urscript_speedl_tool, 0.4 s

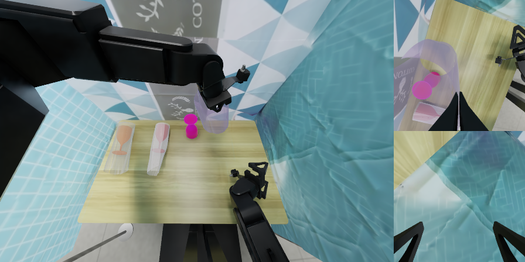R 294 503 78, 84 20 50, -21 -74 63, 99. L 74 299 261, 32 95 5, 31 -6 -95, 1. Base. Camera 667, 0 87 50, 100 0 0

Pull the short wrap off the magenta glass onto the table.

speedl(in_tool([0.000, 0.000, 0.000, 0.00, 0.00, 0.00]), a=5) # right
rq_move(0) # right
speedl(in_tool([0.013, 0.061, 0.128, -0.06, 0.19, -0.14]), a=5) # left
rq_move(255) # left
set_base([0.000, 0.000, 0.000])
